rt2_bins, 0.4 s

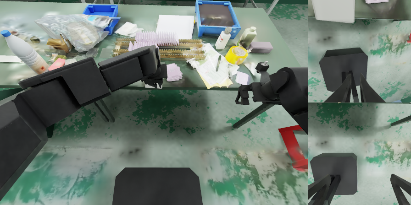R 479 -344 171, 17 0 -99, 0 -100 0, 99. L 579 6 134, 0 -22 -97, 0 -97 22, 13. Base. Camera 217 24 618, 50 0 -87, 0 -100 0

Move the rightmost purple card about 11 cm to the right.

0 128 128 128 128 128 128 2 128 128 128 128 128 128 219 144 126 128
